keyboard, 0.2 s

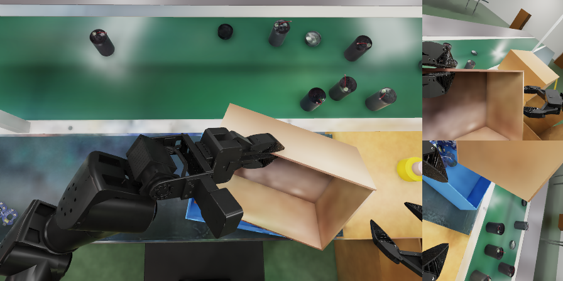R 438 632 -34, -32 59 75, 91 -3 42, 92. L 140 484 87, 87 45 17, -24 71 -66, 4. Camera 865, 2 98 21, 100 -2 0

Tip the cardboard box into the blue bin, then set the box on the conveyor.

L> x4
